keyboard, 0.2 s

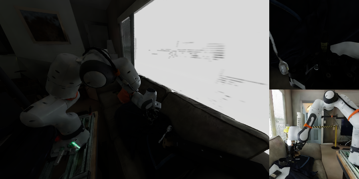R 154 624 551, 9 99 10, -47 -5 88, 18. Camera 794, 0 48 88, 100 0 0

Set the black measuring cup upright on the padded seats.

> a16 r6 w10 k1 q2 x18
